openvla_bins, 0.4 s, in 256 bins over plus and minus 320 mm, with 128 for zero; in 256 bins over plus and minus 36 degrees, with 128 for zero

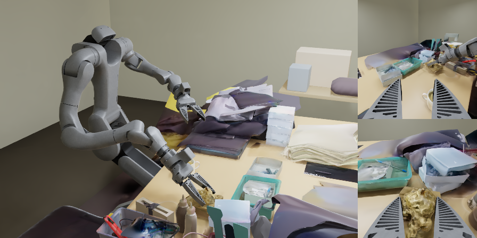R 113 314 1558, 69 71 -15, -48 30 -82, 85. L 82 3 1924, 33 61 -72, -94 12 -32, 80. Camera 892, 0 -94 -34

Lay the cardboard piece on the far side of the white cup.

126 125 129 128 128 128 158 128 128 128 128 128 128 173
